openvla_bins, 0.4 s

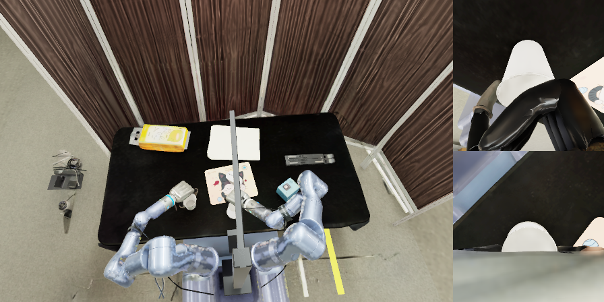R 38 280 1339, -20 70 68, -77 -54 34, 56, tips -19 88 126, -34 132 142, -31 78 86, -48 80 77, -59 83 58. L -190 252 1362, 30 66 69, 64 -68 37, 72, tips 10 85 127, 27 148 142, 27 83 82, 38 88 64, 54 84 56. Camera 1374, -2 -50 -87

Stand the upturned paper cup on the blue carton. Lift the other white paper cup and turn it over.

128 128 128 128 128 128 134 128 128 128 128 128 128 128 128 128 128 128 128 128 128 128 128 128 128 128 128 128 158 128 129 127 128 127 128 128 128 128 128 128 128 128 128 128
